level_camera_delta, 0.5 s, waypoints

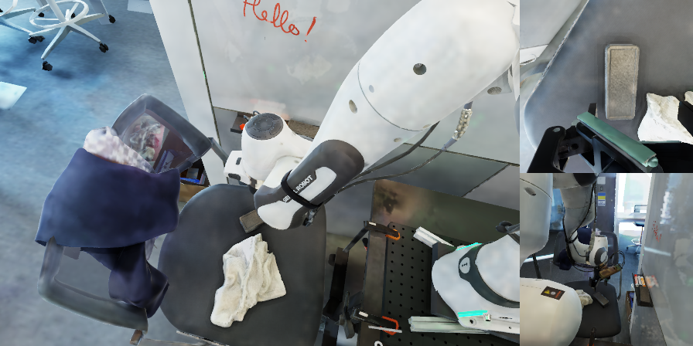R 6 742 331, -1 100 0, 49 0 -87, 87. Camera 843, 0 86 51, 100 0 0

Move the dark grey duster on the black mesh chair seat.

R493604504500503499486
